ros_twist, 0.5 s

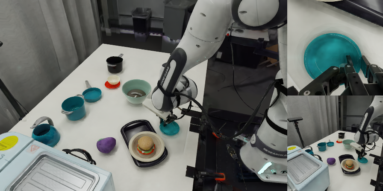R 409 -122 16, 1 1 -100, 89 -46 0, 20. Camera 327 517 751, 21 -73 -65, -96 -28 0

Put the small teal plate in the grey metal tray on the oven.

twist: {linear: {x: 0.024, y: 0.042, z: 0.162}, angular: {x: 0.00, y: 0.01, z: 0.00}}
gripper: {position: 0.000}
